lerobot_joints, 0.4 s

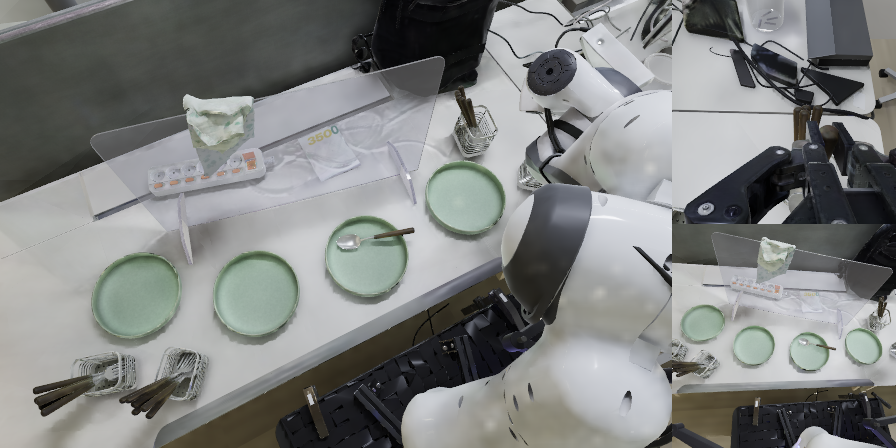R joints -30 12 -22 -122 -66 156 -83, 394 -552 308, 0 -71 -70, -100 0 0, 15. Camera 138 173 1039, 34 -17 -92, -45 -89 0
{"j1.pos": -30.3, "j2.pos": 12.1, "j3.pos": -21.6, "j4.pos": -121.8, "j5.pos": -66.5, "j6.pos": 156.0, "j7.pos": -83.4, "grip.pos": 17}

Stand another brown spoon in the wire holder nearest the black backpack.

{"j1.pos": -31.2, "j2.pos": 17.7, "j3.pos": -23.0, "j4.pos": -116.8, "j5.pos": -69.4, "j6.pos": 158.3, "j7.pos": -80.5, "grip.pos": 0}
